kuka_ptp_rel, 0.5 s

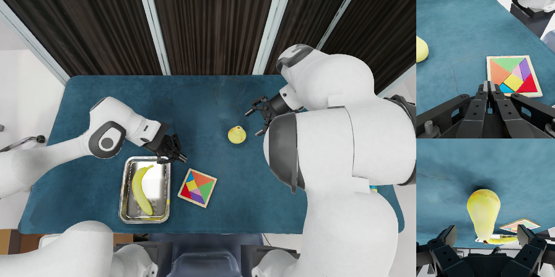R joints 24 33 -33 -113 56 99 -18, 509 -169 106, -27 67 -69, -93 -36 1, 85. L joints -91 -77 107 -145 44 129 38, 365 96 99, -27 -70 -67, -93 36 0, 1. Camera 104 -12 877, 40 1 -92, 3 -100 0

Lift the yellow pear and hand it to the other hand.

R: PTP_REL {A1 -1.38, A2 2.05, A3 0.75, A4 1.68, A5 0.65, A6 -0.82, A7 -1.86}
R: GRIP(85.0)
L: GRIP(0.0)
